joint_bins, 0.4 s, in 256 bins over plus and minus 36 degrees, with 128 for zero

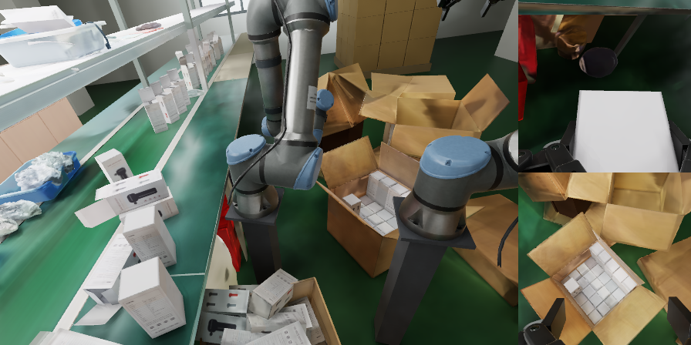R joints -72 -54 -111 -76 82 15, 376 -311 1176, 51 1 -86, 0 -100 -1, 88. L joints -96 -119 -144 30 132 -74, 459 241 796, 52 61 -59, 85 -31 43, 75. Camera -566 5 1314, 76 29 -59, 26 -96 -13

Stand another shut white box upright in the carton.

128 128 128 128 128 128 255 120 117 134 130 130 124 216
